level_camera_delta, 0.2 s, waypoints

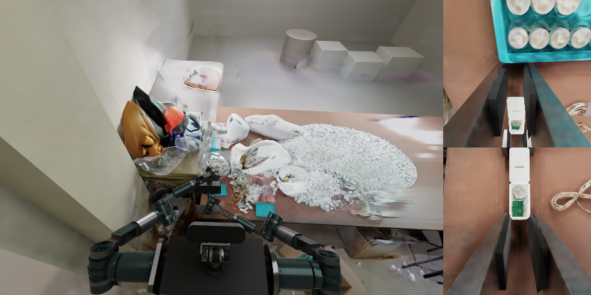R -48 1261 555, 1 89 46, 100 0 -1, 14. L -49 1263 635, 0 99 -14, 100 0 0, 12. Camera 1278, 2 75 66, 100 -3 0

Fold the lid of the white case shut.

R500500500500502500494 L502498502500500500491
